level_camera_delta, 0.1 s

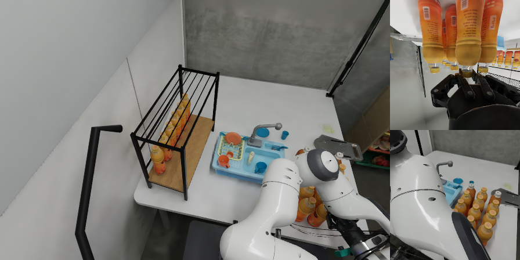R 594 951 384, -22 15 96, -97 -1 -23, 32. Camera 1152, 0 76 65, 100 0 0

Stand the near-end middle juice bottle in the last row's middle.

R502505499499501500468
